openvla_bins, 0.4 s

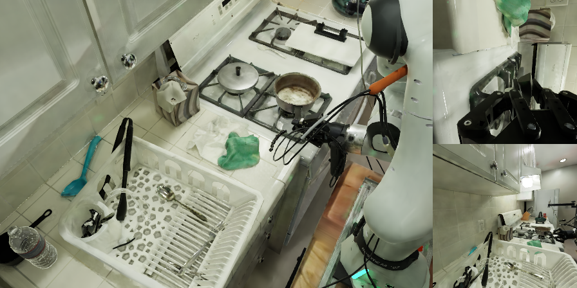R 259 -60 1115, -82 -24 52, -23 -68 -69, 22. Camera 929, 0 -59 -81

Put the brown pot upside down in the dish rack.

127 120 115 132 122 132 0
